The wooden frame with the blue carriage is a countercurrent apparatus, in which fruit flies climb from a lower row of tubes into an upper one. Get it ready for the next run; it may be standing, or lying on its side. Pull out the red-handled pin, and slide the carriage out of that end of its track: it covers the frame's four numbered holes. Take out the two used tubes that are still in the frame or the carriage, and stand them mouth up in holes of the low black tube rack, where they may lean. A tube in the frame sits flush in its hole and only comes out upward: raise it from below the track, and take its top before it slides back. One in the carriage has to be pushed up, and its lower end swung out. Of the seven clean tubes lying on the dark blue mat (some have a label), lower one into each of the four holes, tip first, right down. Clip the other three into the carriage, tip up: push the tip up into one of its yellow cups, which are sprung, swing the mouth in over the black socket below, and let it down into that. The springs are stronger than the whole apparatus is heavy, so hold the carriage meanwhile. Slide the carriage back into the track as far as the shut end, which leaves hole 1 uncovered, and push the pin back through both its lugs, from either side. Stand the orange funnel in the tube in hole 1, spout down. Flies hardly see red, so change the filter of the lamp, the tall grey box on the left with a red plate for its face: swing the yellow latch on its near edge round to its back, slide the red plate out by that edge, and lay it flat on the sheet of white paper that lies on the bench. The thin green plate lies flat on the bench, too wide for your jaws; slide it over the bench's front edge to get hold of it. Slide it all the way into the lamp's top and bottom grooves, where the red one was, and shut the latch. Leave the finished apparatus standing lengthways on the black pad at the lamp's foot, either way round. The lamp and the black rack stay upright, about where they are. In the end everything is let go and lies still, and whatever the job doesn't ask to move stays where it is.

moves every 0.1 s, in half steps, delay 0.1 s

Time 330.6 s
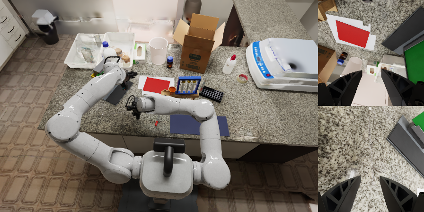C558 R460758402455583534486456589034e559683354 L460701430517575564402522500045e411649317

R543498476507476472500 L564492493506536492500
R543500476507476472500 L564492495506536492500
R543502474508474470500 L566496495506536494500
R543504474506474470500 L568496495508536494500
R541504474507476472500 L568498495508536494500
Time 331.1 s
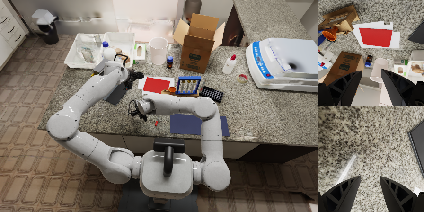C558 R471758396471590531455458579034e558670350 L477698428543569558410526534045e409653321

R543506476507476472500 L568500497508536494500
R543510474507476472500 L570502496510536494500e517500527
R543510476507476472500 L570502496512536495500e521496529
R543512472506474470500 L568504497512536497500
R545512474506476470500 L572504498512536495500
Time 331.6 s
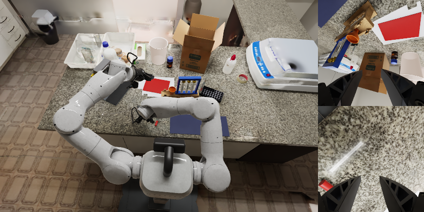C558 R482759390487594532429469563034e554661345 L495697427564561546429525565045e412655328

R543514474507476472500 L574506498512536495500
R543512476507476472500 L574508498514536497500
R527508483503486482500 L544508498508520498500
R527508483503486482500 L546508498508520498500
R537512480505478476500 L564502499514530495500
